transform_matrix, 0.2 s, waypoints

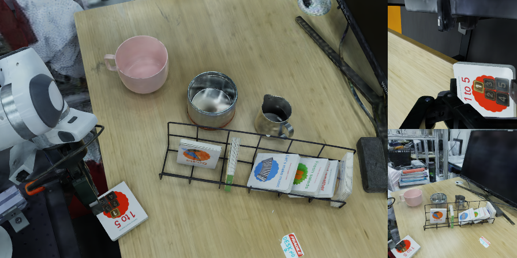R 251 6 52, 10 -61 -79, -3 79 -61, 68. Camera 329 -344 957, 17 42 -89, 92 -38 0
matrix: -0.995 -0.032 0.096 0.251 -0.084 0.788 -0.610 0.006 -0.056 -0.615 -0.787 0.052; gripper: 0.068

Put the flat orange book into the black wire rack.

matrix: -0.987 -0.094 0.130 0.250 -0.158 0.702 -0.694 0.013 -0.026 -0.706 -0.708 0.039
